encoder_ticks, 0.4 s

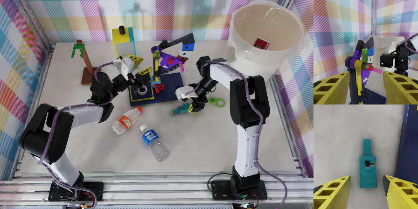R joints 13 122 89 -60 -29 -97, 357 -138 39, -17 47 -87, 94 33 -1, 50. L joints -25 97 45 61 27 -4, 400 40 265, 62 -77 15, -78 -62 1, 50. Camera -166 -6 948, 50 1 -87, -1 -100 -1
2200,3436,3058,1360,1715,946,50,1764,3148,2565,2746,2351,1998,50

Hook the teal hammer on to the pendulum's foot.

2209,3449,3023,1424,1712,976,49,1764,3148,2565,2746,2351,1998,51
